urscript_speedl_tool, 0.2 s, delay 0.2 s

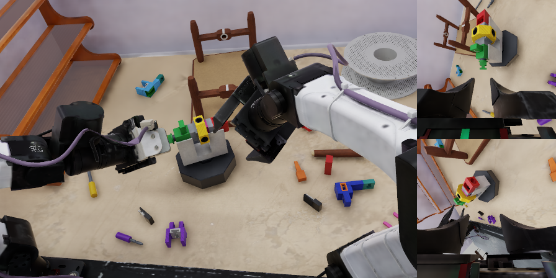R -33 543 497, -35 77 53, 68 60 -42, 77. L -214 564 531, 62 50 60, 20 64 -74, 40. Camera 701, -12 73 68, 99 16 0

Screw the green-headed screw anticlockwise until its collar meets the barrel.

speedl(in_tool([0.000, 0.000, 0.000, 0.00, 0.00, 0.00]), a=5) # right
rq_move(35) # right
speedl(in_tool([0.024, -0.007, 0.058, -0.03, 0.05, -0.03]), a=5) # left
rq_move(139) # left
